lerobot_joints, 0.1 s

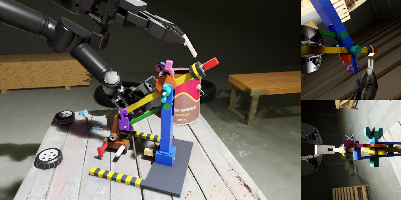R joints 52 -171 -52 -109 32 43 88, 589 -72 383, 81 -42 -41, 47 88 3, 22. L joints 116 150 76 -57 130 7 -74, 509 -16 204, 17 -90 40, -53 26 81, 16. Camera 424 -588 467, 16 90 -41, 99 -17 0
{"right_j1.pos": 52.1, "right_j2.pos": -170.9, "right_j3.pos": -52.4, "right_j4.pos": -109.5, "right_j5.pos": 32.2, "right_j6.pos": 42.6, "right_j7.pos": 88.2, "right_grip.pos": 24, "left_j1.pos": 115.9, "left_j2.pos": 150.5, "left_j3.pos": 76.4, "left_j4.pos": -57.5, "left_j5.pos": 129.8, "left_j6.pos": 7.0, "left_j7.pos": -73.9, "left_grip.pos": 17}

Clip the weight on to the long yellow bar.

{"right_j1.pos": 52.1, "right_j2.pos": -171.0, "right_j3.pos": -52.3, "right_j4.pos": -109.5, "right_j5.pos": 32.2, "right_j6.pos": 42.6, "right_j7.pos": 88.2, "right_grip.pos": 0, "left_j1.pos": 115.9, "left_j2.pos": 150.5, "left_j3.pos": 76.4, "left_j4.pos": -57.5, "left_j5.pos": 129.8, "left_j6.pos": 7.0, "left_j7.pos": -73.9, "left_grip.pos": 0}
